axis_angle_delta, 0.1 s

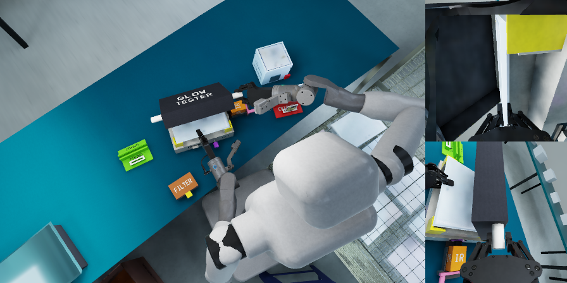R 444 -57 267, 54 71 -45, 70 -9 71, 23. L 421 125 116, 100 4 -3, -3 0 -100, 5. Camera 64 237 1263, 24 -12 -96, -43 -90 1

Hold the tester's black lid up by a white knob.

right position: 0.0 0.0 0.0; rotation: -0.71 -0.64 -0.30 0.1; gripper: 2.3
left position: 0.4 0.0 0.7; rotation: -0.02 -1.00 -0.04 1.5; gripper: 0.0
